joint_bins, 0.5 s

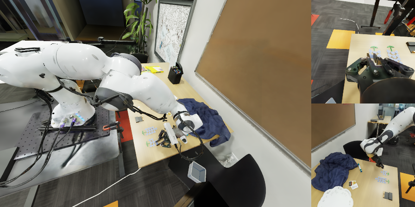R joints -42 76 21 -67 -35 94 -10, 431 -298 51, -69 7 -72, 5 100 6, 21. Camera 250 -507 754, 33 61 -73, 92 -37 10

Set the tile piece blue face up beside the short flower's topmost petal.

130 137 128 138 127 127 127 0
